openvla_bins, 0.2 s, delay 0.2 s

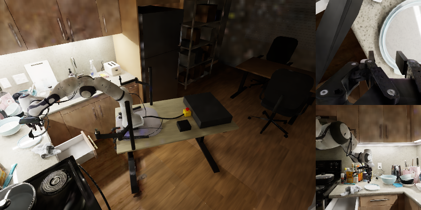R -1046 212 1396, -10 82 56, -96 7 -27, 39. Camera 1117, 0 -80 -60

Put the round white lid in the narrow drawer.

128 129 128 128 128 128 116
